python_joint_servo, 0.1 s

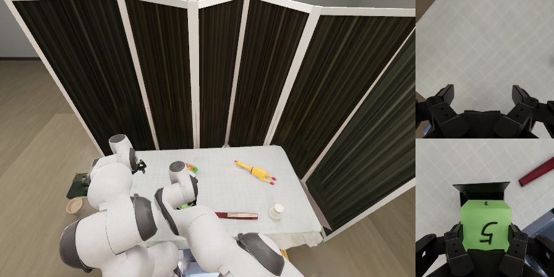R joints -47 -30 94 -128 36 124 14, 332 151 192, 0 -2 -100, -56 -83 2, 58. L joints 23 -9 0 -136 0 127 -71, 436 438 241, 0 0 -100, 77 -64 0, 85. Camera -107 33 1150, 70 0 -72, 2 -100 3
right.servo_j([-0.823, -0.528, 1.638, -2.236, 0.630, 2.156, 0.251])
right.gripper.move(0.058)
left.servo_j([0.408, -0.153, -0.006, -2.376, -0.006, 2.221, -1.247])
left.gripper.move(0.085)

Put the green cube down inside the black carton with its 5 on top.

right.servo_j([-0.929, -0.532, 1.769, -2.247, 0.680, 2.235, 0.207])
right.gripper.move(0.018)
